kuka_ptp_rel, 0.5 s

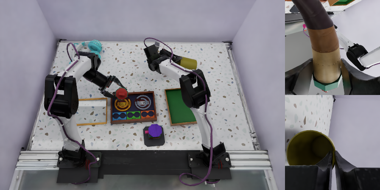R joints 30 139 110 -22 69 -38, 527 -197 119, 65 -71 -29, 17 -23 96, 6. L joints -8 112 85 -81 55 -42, 267 111 174, -30 -79 -54, 76 -54 36, 49. Camera -170 24 964, 48 -1 -88, 0 -100 1

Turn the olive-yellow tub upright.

R: PTP_REL {A1 -0.04, A2 0.02, A3 0.13, A4 -0.01, A5 0.01, A6 -0.07}
R: GRIP(0.0)
L: GRIP(7.0)
